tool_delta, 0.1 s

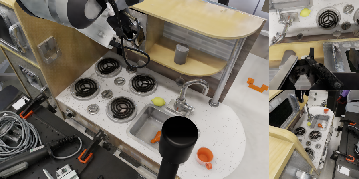R -16 460 575, 26 93 28, -76 1 65, 67. Camera 812, 0 77 63, 100 0 0

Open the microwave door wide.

R500519496496510493501
